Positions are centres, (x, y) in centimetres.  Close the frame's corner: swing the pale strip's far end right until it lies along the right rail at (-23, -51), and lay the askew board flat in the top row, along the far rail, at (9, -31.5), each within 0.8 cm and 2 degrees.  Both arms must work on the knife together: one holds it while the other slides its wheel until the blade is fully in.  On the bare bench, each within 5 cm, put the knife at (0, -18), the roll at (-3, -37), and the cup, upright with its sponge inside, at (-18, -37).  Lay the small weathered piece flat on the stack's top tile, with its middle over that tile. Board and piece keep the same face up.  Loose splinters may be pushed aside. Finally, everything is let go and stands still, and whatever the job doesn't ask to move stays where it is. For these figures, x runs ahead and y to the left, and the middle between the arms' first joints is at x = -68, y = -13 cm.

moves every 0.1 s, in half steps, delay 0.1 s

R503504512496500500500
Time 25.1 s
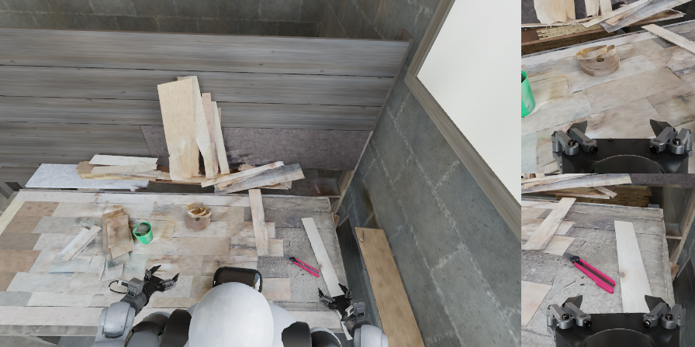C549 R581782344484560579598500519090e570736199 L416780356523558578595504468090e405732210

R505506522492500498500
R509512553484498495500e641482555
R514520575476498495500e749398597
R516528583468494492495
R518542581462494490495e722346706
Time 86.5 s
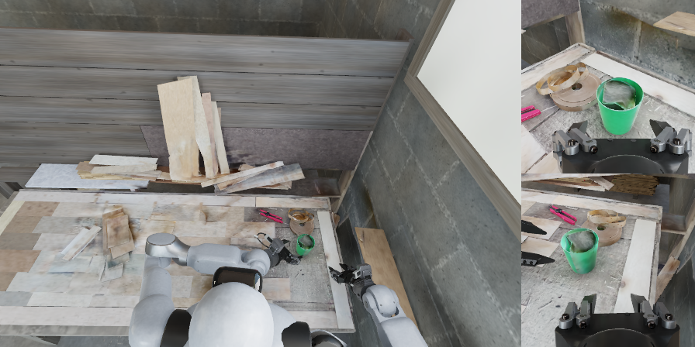C549 R590776363482570569597500525051e618705223 L550779380560562551564501423089e415729353

L453476516496512506495
L453488518496514508500e453424510
L439500523495520512500e448408507
L422508530497524516500
L396522543497528524500
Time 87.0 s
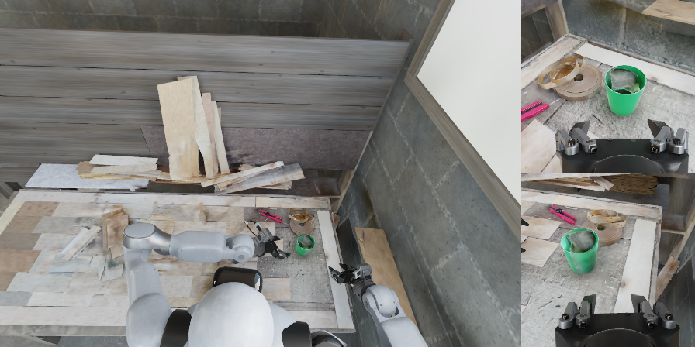C549 R590776363482570569597500525051e618705223 L536776381563569536550501413084e401713353

L379530546497536528500
L367532555497536528500e459404486
L365536553494534530500e478406493
L381530550497530526500
L400524545499526522500
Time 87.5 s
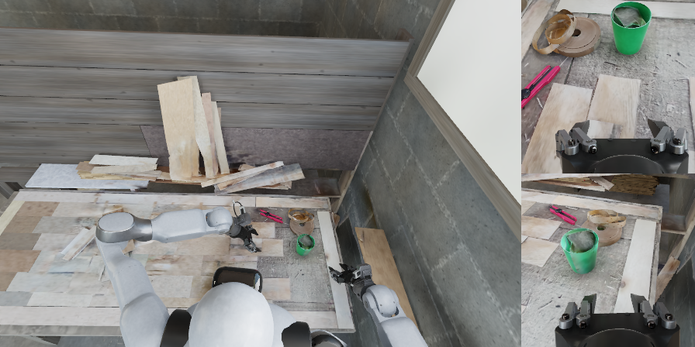C549 R590776363482570569597500525051e618705223 L506784390553584512516504401084e391692350

L420520534499520518500
L438516529499516514500
L461510520500510508500e516466509
L475504515500504506500e516468507
L486502507
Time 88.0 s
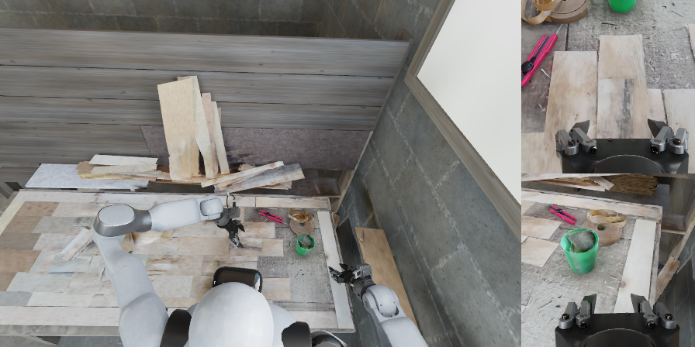C549 R590776363482570569597500525051e618705223 L490788396544590503499503400084e392684351

L496500506
hold
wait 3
L506510502
L512524503
L514544501
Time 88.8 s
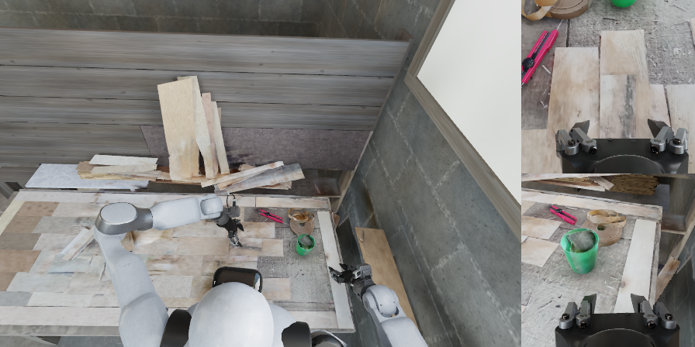C549 R590776363482570569597500525051e618705223 L489790397542591502499503400084e394682352

L514554501
L508544498
L504530498
L502514502e510496507
L500506500e508492504
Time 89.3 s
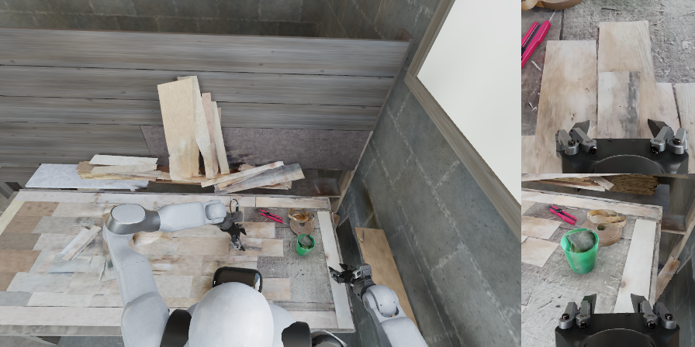C549 R590776363482570569597500525051e618705223 L492799397543590502498503400084e397687354

L498500504500502500467
L500500502500500500467
L498500502500500500477
L500500500500500500490
L500500500500500500490
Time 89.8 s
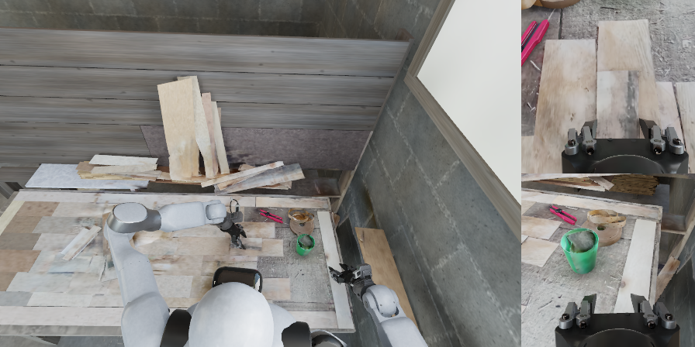C549 R590776363482570569597500525051e618705223 L492800397543590502498503400061e398686355

L500500500500500500490
L500492500
L500484500
L500470500
L502462500
L504468500
L502478498
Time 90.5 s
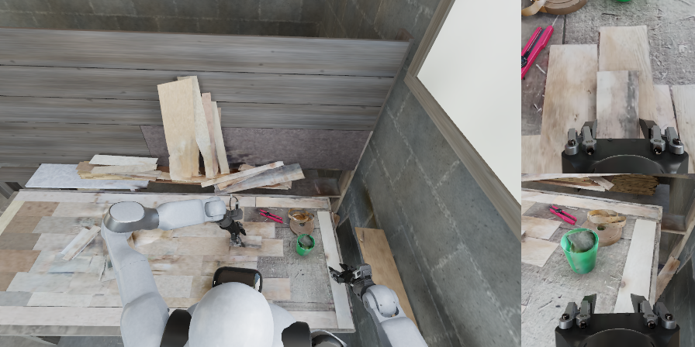C549 R590776363482570569597500525051e618705223 L492794398542591502498503400061e398683354

L502490498e504482500
L502494500e506486502
hold
hold
hold
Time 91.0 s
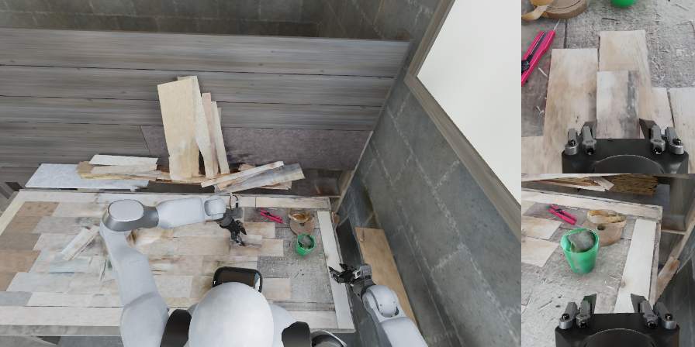C549 R590776363482570569597500525051e618705223 L492792398542591502498503400061e397681353

L490500499500496500490
L480498501500492500490
L452498503498482500490
L430496504498474500490
L400496507498464502490
L384494506498458502490e421494432
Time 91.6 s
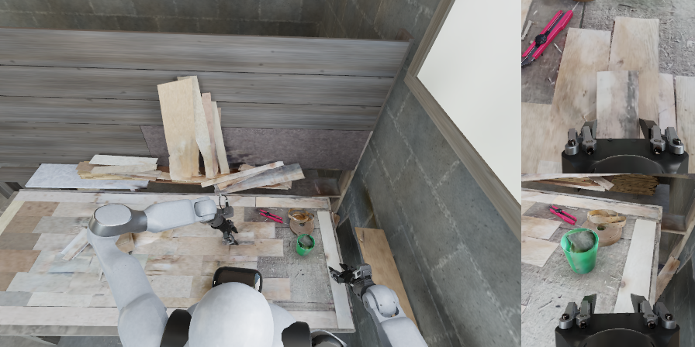C549 R590776363482570569597500525051e618705223 L480791399541591508514503401061e388681347

L369494509498454502490
L365494509498454502490
L365494509498452500490
L365492509498450500490
L363492509498450502490
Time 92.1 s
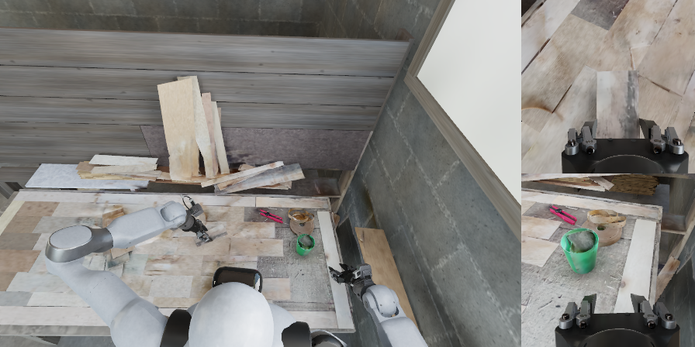C549 R590776363482570569597500525051e618705223 L446790402533592523555501416061e369682327

L365492511500452502490
L365492513500452500490
L361494511498452500490
L355494512498450502490
L355492514498450504490
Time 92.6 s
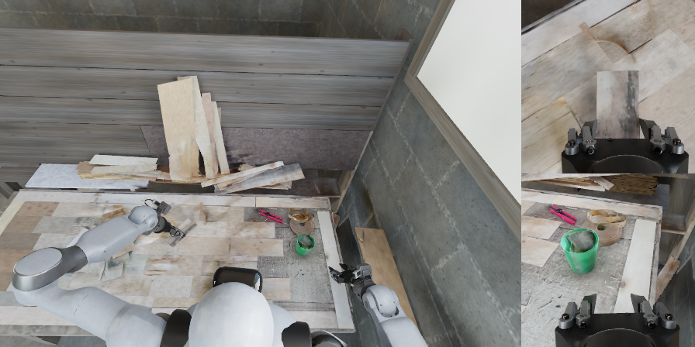C549 R590776363482570569597500525051e618705223 L411788404519592534586500449061e360681309

L355492514500450504490
L353492514500450504490
L355494512498450502490e501480490
L353490514498450502490
L351490514500450504490
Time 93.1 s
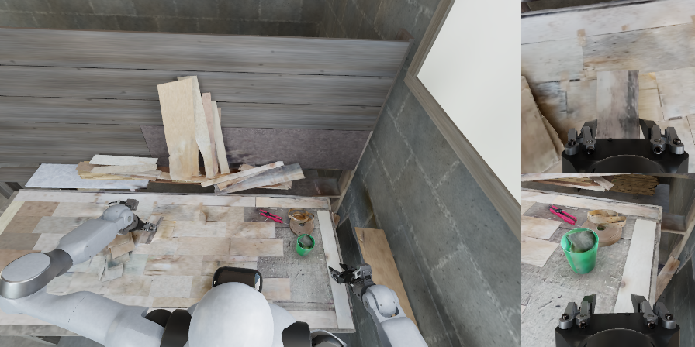C549 R590776363482570569597500525051e618705223 L376787407501593537600501493061e359676304

L353492512498452504490
L369496509498456502490e513484527
L377494512498460504490
L400508507498468504490
L418520506500474504490
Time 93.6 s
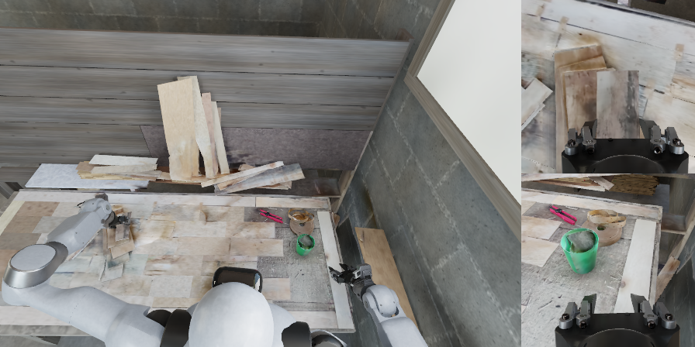C549 R590776363482570569597500525051e618705223 L344785411486593533595503532061e361673309

L456536502500486502490
L484546499e518498539
L500538500e518492535
L496526494
L496514496
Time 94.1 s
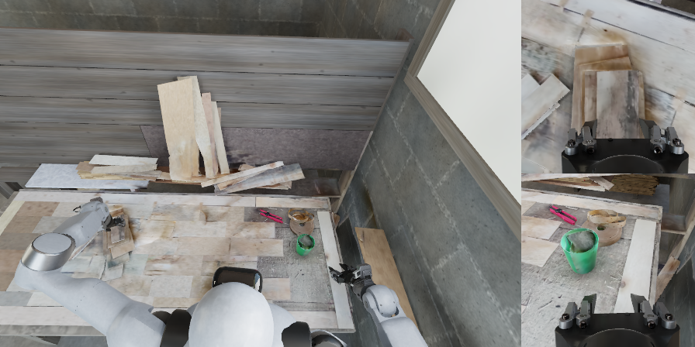C549 R590776363482570569597500525051e618705223 L337793412483593532591503540061e365673317

L500506498
L500500502500500500514
L502500502500500500514
L502500502500500500511
hold
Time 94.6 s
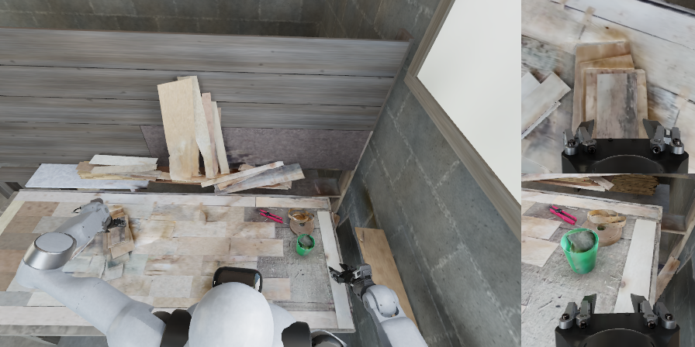C549 R590776363482570569597500525051e618705223 L336794412482593531591504541072e365673317

hold
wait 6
L500486496
L502472494
L507446488
L509426484e490464455
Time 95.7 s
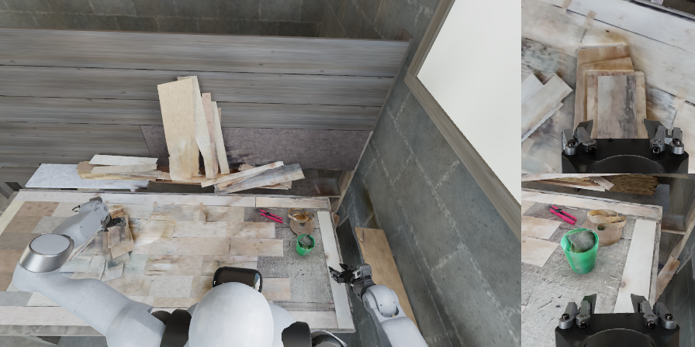C549 R590776363482570569597500525051e618705223 L336790411482593531591504541074e364672315

L511422489e496460462
L509428486
L507452488
L506472494e506472494
L504490492e508478502
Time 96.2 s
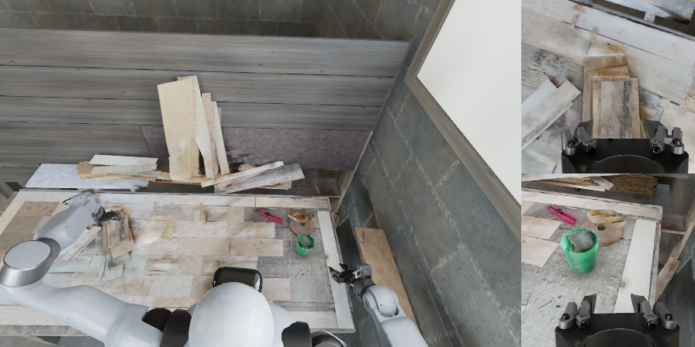C549 R590776363482570569597500525051e618705223 L338774408482593532591504541074e363665306

L502496496
L502502496
hold
hold
hold
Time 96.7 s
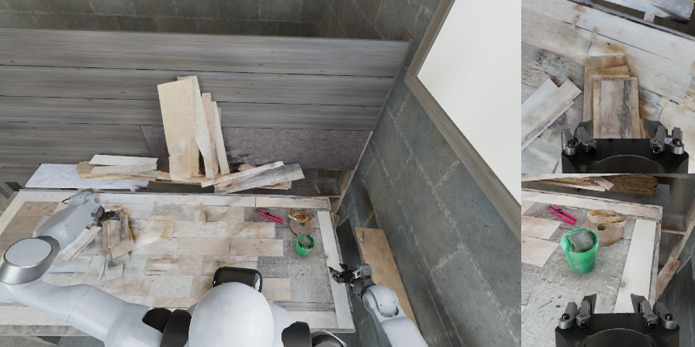C549 R590776363482570569597500525051e618705223 L338773408482593531591504541074e364662306

hold
hold
hold
hold
hold
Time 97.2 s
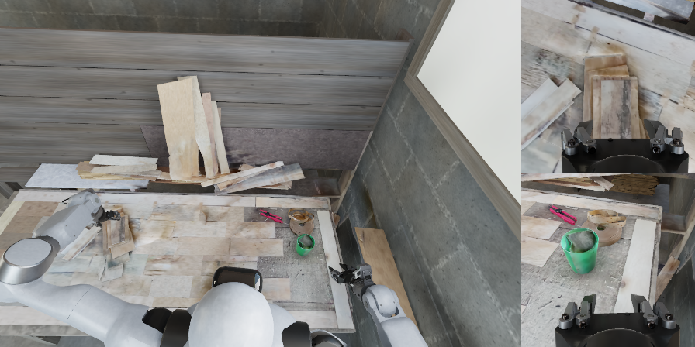C549 R590776363482570569597500525051e618705223 L338773408482593531591504541074e364662306

hold
hold
hold
hold
hold
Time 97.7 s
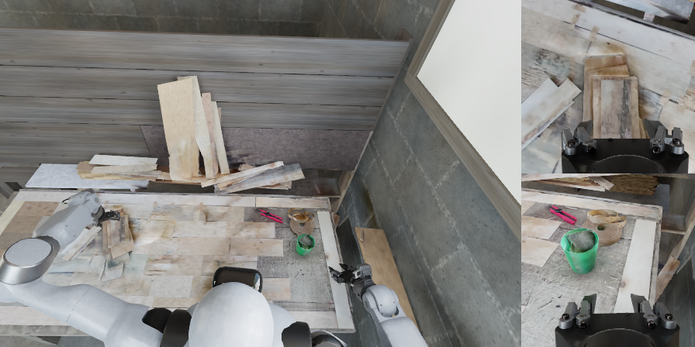C549 R590776363482570569597500525051e618705223 L338773408482593531591504541074e364662306

done
